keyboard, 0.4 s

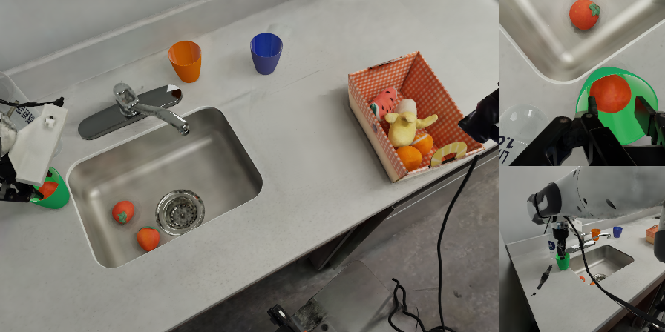R -405 690 301, 0 100 0, -12 0 -99, 43. Camera 769, 0 90 44, 100 0 0

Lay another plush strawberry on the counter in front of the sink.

> d5 r39
